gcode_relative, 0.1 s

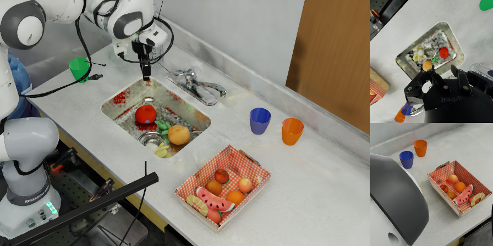R 547 51 158, -3 0 -100, 58 82 -2, 55. Camera -265 -872 1288, 49 44 -75, 67 -74 0

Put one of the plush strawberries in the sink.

G91 G1 X-8.0 Y-26.1 Z-0.2 A-0.1 B0.5 C-2.3 S54.7
